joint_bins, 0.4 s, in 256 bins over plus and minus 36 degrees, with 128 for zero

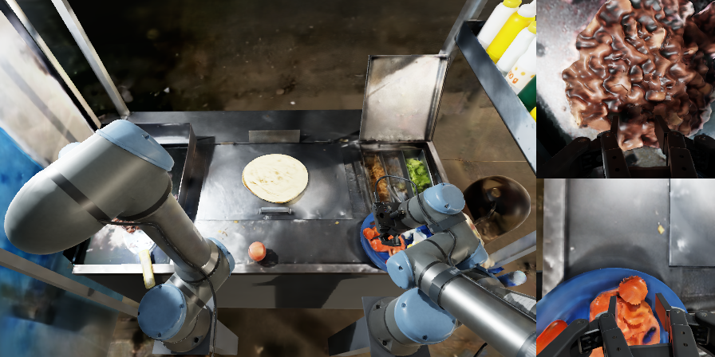R joints -65 -59 -157 -41 99 -71, 271 -286 294, 15 23 -96, 98 8 17, 44. L joints -37 -101 -126 -44 90 79, 371 592 259, 0 0 -100, -44 -90 1, 40. Camera -114 38 1181, 55 3 -83, 2 -100 -2

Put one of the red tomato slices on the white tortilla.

135 131 125 130 123 123 126 128 128 128 128 128 128 117
